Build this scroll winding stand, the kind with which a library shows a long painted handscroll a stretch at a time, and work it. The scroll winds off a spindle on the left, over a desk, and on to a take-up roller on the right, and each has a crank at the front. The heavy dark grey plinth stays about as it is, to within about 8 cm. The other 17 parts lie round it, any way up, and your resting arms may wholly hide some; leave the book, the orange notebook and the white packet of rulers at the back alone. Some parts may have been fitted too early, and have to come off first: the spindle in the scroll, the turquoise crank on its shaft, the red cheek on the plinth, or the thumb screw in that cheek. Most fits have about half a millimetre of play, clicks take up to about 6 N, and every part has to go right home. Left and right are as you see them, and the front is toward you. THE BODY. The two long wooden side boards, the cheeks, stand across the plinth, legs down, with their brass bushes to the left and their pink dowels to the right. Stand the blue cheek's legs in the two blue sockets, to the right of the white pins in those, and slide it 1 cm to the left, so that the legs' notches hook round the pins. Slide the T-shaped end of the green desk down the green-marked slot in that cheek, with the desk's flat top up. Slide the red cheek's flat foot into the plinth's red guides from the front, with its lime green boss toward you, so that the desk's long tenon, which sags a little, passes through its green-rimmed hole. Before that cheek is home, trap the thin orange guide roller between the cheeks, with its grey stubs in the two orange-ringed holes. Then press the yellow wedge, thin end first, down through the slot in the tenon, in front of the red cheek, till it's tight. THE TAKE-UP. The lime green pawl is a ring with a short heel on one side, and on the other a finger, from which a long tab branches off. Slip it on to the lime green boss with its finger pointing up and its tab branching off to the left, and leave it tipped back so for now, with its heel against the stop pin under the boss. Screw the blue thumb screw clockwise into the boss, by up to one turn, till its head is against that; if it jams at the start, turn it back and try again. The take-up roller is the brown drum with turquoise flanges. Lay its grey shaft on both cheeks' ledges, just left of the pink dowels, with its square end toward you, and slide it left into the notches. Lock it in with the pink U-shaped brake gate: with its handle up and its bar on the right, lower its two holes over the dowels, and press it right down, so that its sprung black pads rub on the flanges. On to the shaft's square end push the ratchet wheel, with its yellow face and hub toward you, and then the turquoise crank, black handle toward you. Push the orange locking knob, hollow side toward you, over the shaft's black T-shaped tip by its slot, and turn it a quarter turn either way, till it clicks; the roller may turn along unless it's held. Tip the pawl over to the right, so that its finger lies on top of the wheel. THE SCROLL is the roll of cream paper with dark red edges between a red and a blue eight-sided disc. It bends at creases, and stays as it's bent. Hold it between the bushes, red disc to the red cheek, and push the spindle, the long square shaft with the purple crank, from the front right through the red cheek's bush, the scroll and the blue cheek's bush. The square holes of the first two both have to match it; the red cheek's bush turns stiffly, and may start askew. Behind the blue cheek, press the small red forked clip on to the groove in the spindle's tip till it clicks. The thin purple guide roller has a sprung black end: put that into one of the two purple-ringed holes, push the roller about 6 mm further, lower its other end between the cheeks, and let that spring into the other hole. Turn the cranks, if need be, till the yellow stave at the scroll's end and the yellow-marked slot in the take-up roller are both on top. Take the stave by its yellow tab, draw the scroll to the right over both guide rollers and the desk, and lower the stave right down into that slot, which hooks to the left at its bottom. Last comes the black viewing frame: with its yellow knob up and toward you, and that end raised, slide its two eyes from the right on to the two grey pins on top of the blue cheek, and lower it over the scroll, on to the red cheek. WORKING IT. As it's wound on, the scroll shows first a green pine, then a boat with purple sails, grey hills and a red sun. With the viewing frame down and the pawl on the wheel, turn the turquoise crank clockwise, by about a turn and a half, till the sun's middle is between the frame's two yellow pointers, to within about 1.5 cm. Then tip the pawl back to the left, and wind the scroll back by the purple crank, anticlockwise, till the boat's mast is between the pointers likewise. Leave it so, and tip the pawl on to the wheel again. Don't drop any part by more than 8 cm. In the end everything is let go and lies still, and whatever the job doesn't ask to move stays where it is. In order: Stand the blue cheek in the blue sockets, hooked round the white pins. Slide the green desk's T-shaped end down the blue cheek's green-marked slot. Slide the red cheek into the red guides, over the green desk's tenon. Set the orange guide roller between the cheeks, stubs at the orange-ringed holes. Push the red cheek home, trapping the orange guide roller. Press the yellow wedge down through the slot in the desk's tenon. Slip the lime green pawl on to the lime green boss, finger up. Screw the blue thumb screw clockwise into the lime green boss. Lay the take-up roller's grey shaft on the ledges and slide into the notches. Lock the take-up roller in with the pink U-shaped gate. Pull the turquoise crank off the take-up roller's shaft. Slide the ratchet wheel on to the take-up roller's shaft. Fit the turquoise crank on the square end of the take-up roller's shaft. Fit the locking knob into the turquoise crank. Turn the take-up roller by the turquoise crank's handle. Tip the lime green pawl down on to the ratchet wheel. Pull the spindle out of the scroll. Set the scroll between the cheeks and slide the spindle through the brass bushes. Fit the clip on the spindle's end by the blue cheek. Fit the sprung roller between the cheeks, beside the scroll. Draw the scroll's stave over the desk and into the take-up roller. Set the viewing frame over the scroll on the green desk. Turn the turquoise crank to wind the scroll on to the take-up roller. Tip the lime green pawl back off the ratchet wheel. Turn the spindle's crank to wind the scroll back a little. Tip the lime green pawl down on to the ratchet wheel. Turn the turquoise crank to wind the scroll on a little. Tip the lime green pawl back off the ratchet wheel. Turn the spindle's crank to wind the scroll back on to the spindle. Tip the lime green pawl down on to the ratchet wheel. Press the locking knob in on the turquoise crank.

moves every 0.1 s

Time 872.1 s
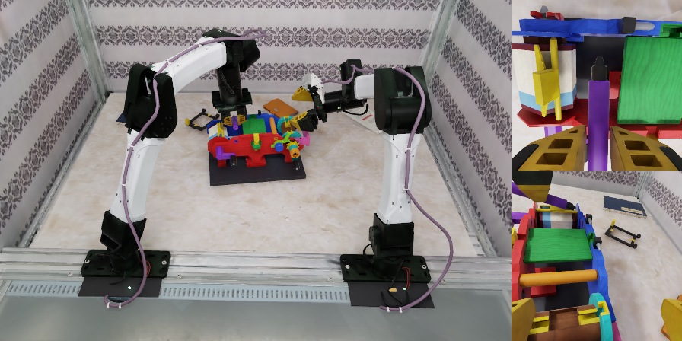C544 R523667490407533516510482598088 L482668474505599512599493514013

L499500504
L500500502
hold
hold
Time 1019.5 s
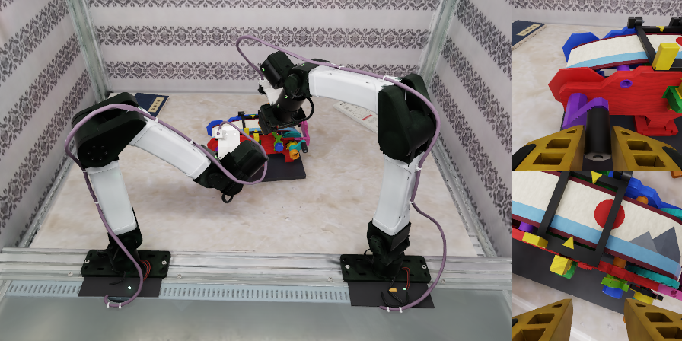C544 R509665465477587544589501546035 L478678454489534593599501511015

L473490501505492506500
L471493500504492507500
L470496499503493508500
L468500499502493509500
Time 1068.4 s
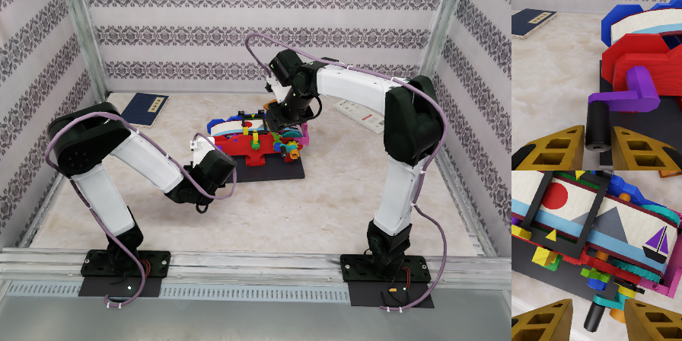C544 R514664466477586545589501545035 L463686452491536593600501509015

L504527494494507504500
L507525495494507504500
L510524495495508502500
L514521496495508501500
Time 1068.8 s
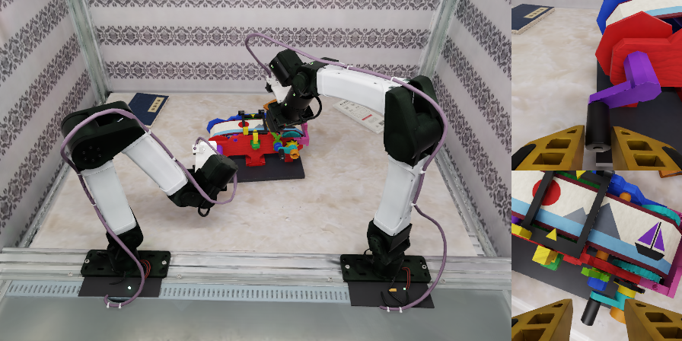C544 R514664466477587544589501545035 L464690453492536593600501508015

L517519496496508499500
L519515497497508498500
L521512497497507497500
L521510498497507497500
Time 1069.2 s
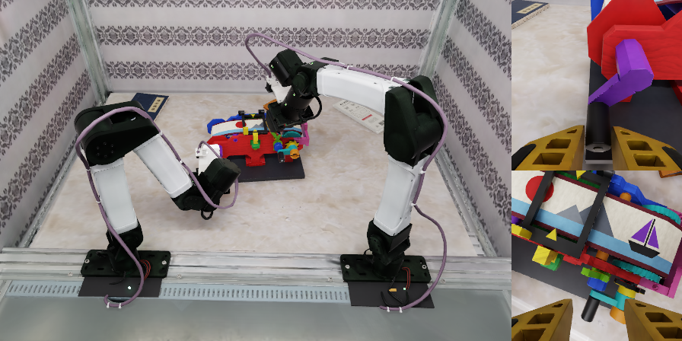C544 R514664466477587544589501545035 L467692453493536593600499507015

L519508498497507498500
L520506498498507497500
L521504498498507497500
L523504499498507496500
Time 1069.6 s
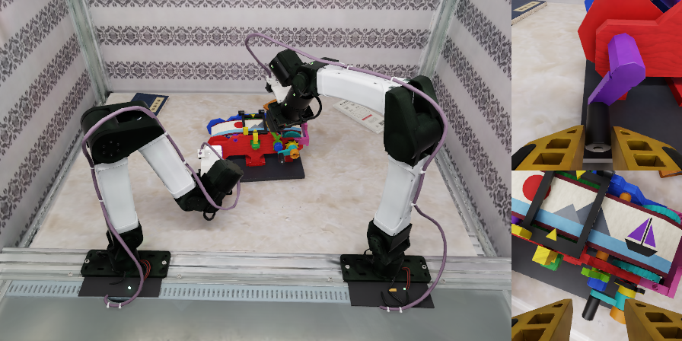C544 R514664466477587544589501545035 L468693453494536593600499507015

L524502499499507496500
L522502499499507496500
L520501499499507496500
L519500499499507496500
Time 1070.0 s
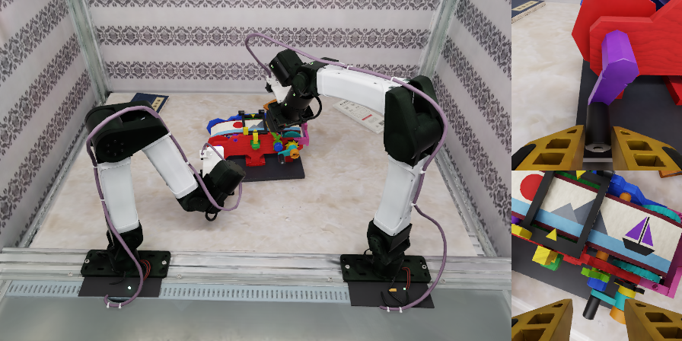C544 R514664466477587544589501545035 L469694453494536593600499507015

L519500499498507496500
L519500499498507496500
L519500499498507496500
L519500499498507496500
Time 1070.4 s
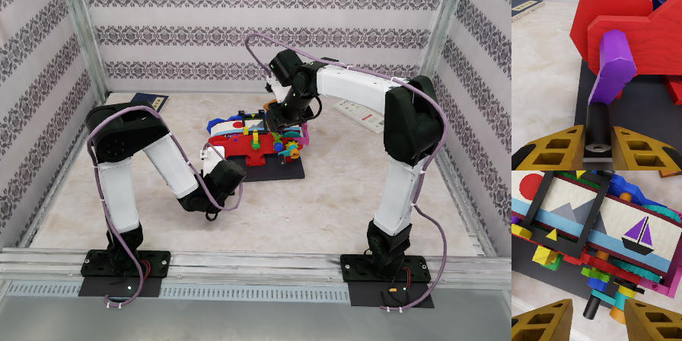C544 R514664466477587544589501545035 L470694453494536593600499507015

L517500499499506496500
L514499499499506496500
L512499499499505497500
L509499499499504498500
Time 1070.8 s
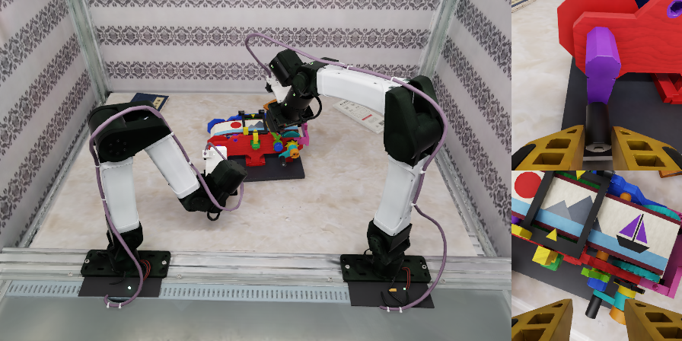C544 R514664466477587544589501545035 L472694453498537593600496504015

L506499499
L504499499
L503499499
hold
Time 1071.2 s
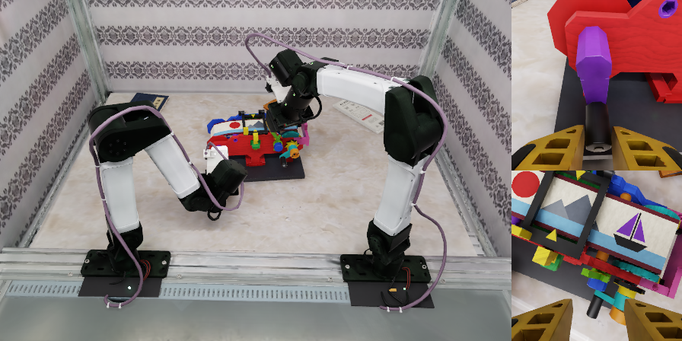C544 R514664466477587544589501545035 L473694453500537593600495502016

hold
hold
hold
L508494502503496501500
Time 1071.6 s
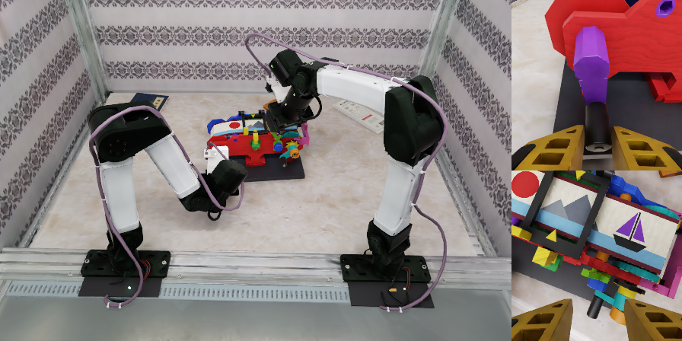C544 R514664466477587544589501545035 L474694453500537593600495502016

L517489505505492501500
L516488506505492500500
L505491505504491501500
L497498504501492501500
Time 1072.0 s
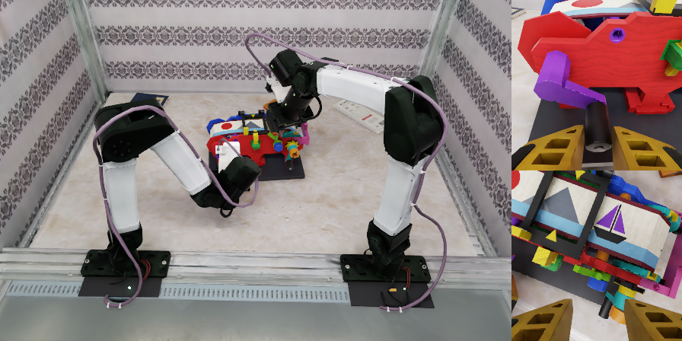C544 R514664466477587544589501545035 L481690454498533594600497503016

L498496505502492500500
L500493505502493498500
L501490505503493496500
L501487506503493495500
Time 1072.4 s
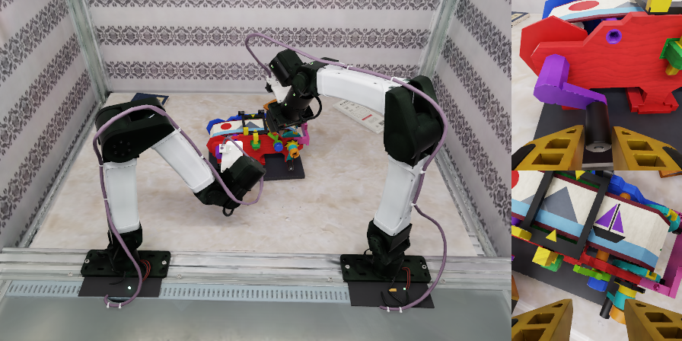C544 R514664466477587544589501545035 L481689454495534594600502504016

L501484506503493495500
L500483505503493494500
L500481505504493494500
L499479505504493493500
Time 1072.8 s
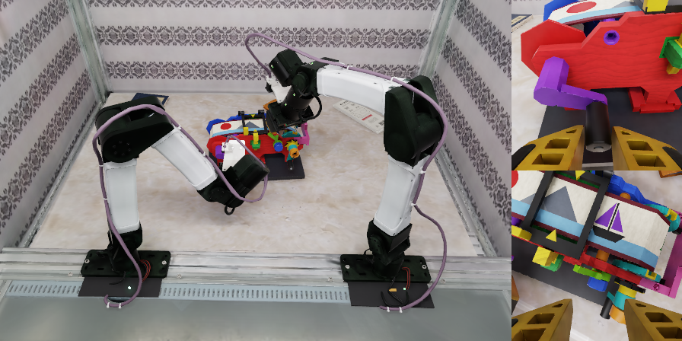C544 R514664466477587544589501545035 L481689454493535593600507505016

L498477505504494492500
L497476504504494492500
L495476504504494492500
L494479504504494493500
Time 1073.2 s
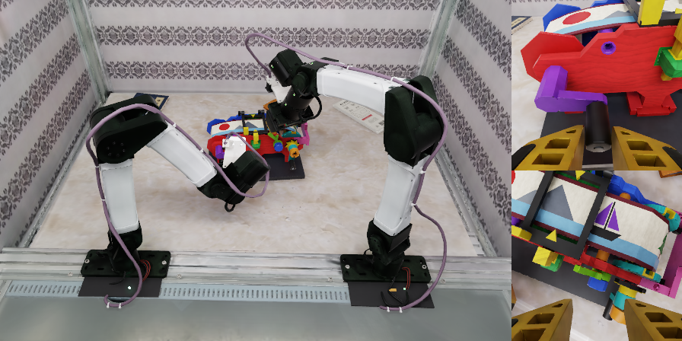C544 R514664466477587544589501545035 L481686454493536593600506505016

L494482504504494493500
L494484505504494494500
L494485505504493494500
L494485505504493494500
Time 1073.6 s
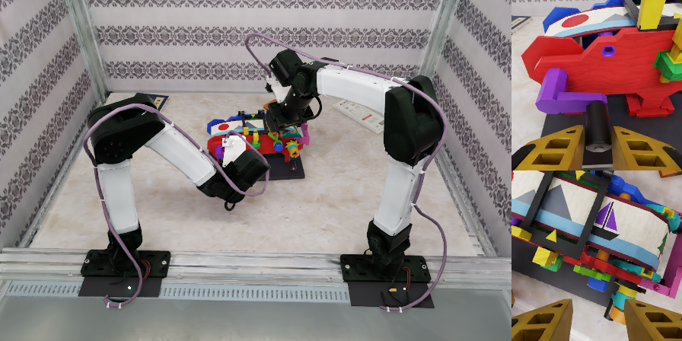C544 R514664466477587544589501545035 L481685454493536593600506505016

L494485505505493494500
L494485505505494494500
L494485505505494493500
L495487505505493493500
L496489505506493492500
L495487505505493493500
L494485505505494494500
L494485505505494494500
L494485505505494493500
L494485505505493493500
L494485505505493493500
L494485505505494493500
L494485505505494494500
L494485505505494493500
L494485505505493493500
L495485505506493492500
L496485506507493491500
L495484506506493492500
L494483505506493493500
L494483505506493493500
L494483505506493493500
L494483505506493493500
L494483505506493493500
L494483505506493493500
L494483505506493493500
L494483505506493493500
L494483505506493493500
L495482506507492492500
L496481507508492491500
L495481507507492491500
L493481506507492493500
L493481506507492493500
L493481506507492493500
L493481506507492492500
L493481506507492492500
L493481506507492492500
L493481506507492492500
L493481506507492493500
L493481506507492493500
L494479507508492491500
L496478508509491490500
L494478507508491491500
L493479507507492492500
L493479507507492492500
L493479506507492492500
L493479506507492492500
L493479507507492492500
L493479507507492492500
L493479507507492492500
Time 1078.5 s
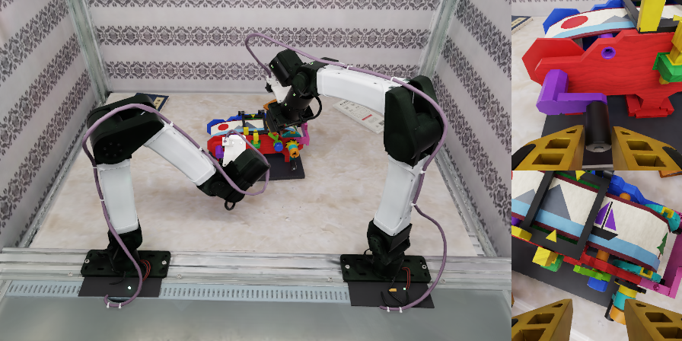C544 R514664466477587544589501545035 L481685454494536593600505505016

L493481506507492493500
L494482506507492493500
L494483506507492494500
L494483506507493494500
L493476508509491492500
L492469509512489490500
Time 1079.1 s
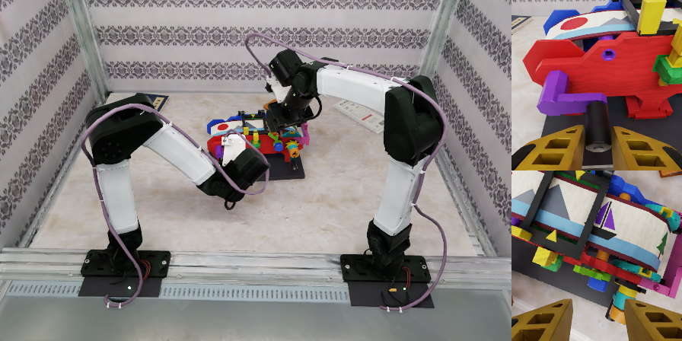C544 R514664466477587544589501545035 L481685454494536593600505505016

L488468509512488492500
L485466509511488493500
L481466508511488495500
L477467508510487496500
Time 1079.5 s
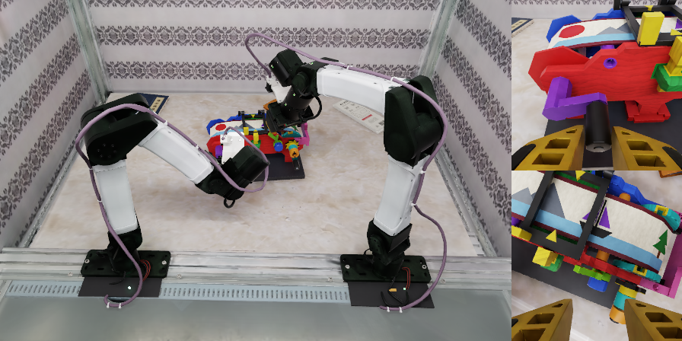C544 R514664466477587544589501545035 L481682454494536593600503505016

L474471507509487498500
L471474507509487500500
L468477506508488501500
L466480505508488502500
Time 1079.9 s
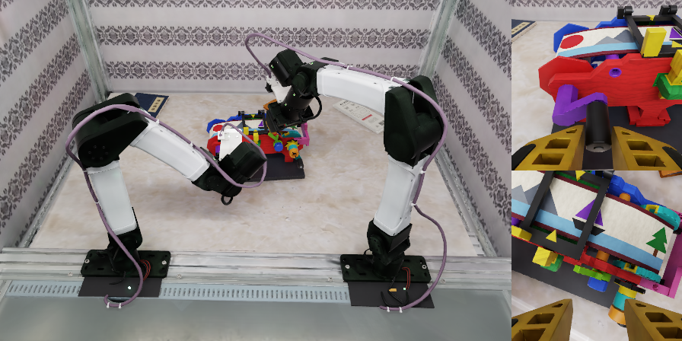C544 R514664466477587544589501545035 L480679454494536593600503506016

L467482505508488502500
L467486505506489503500
L467489504505490504500
L466491503505491504500
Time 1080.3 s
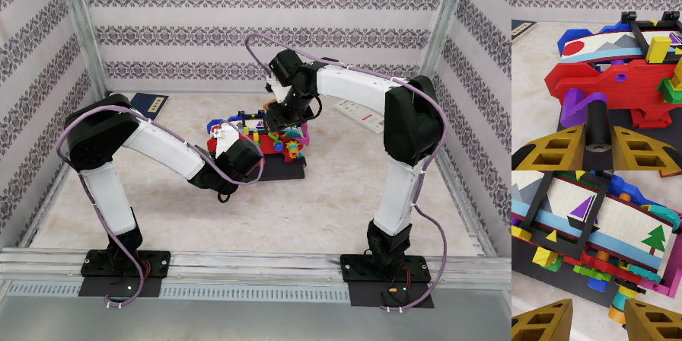C544 R514664466477587544589501545035 L478678453495536593600501505016

L466494502504491504500
L467496502504492504500
L468498501503493503500
L469499501503492504500
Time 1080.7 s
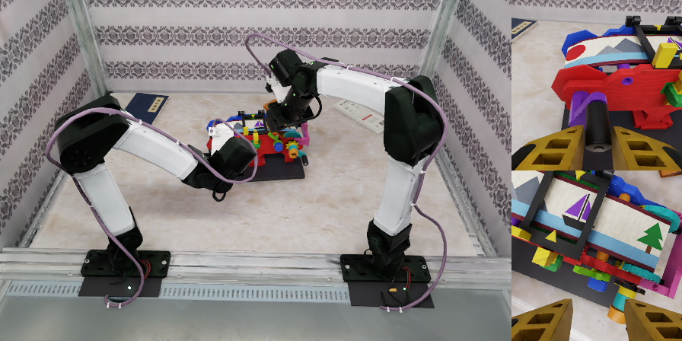C544 R514664466477587544589501545035 L476677453497537593600498504016

L471500502503492506500
L473501502503492507500
L473501502504492507500
L473501502504492507500
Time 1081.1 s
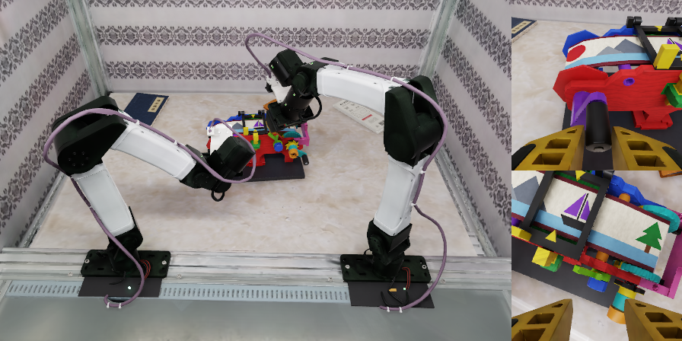C544 R514664466477587544589501545035 L476677453497537593600498504016

L473501502503492506500
L475500502503492507500
L479501501503492506500
L480501501503492506500
